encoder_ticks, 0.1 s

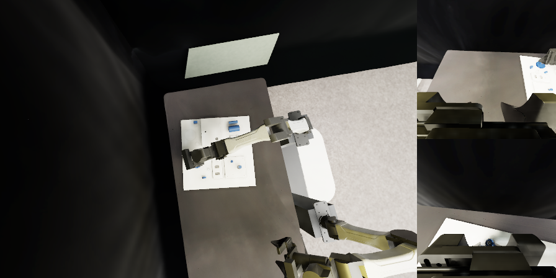R joints 5 138 108 -9 0 1, 617 -189 27, 77 8 -63, 9 -100 -1, 30. L joints -1 71 71 -42 0 -1, 332 244 223, 74 -2 -67, -1 -100 2, 73. Camera 520 -124 1058, -2 -16 -99, -98 20 -1
2110,3617,3279,1941,2046,2056,30,2040,2859,2861,1568,2052,2036,73

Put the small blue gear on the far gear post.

2108,3585,3285,1927,2045,2056,27,2040,2859,2861,1568,2052,2036,73
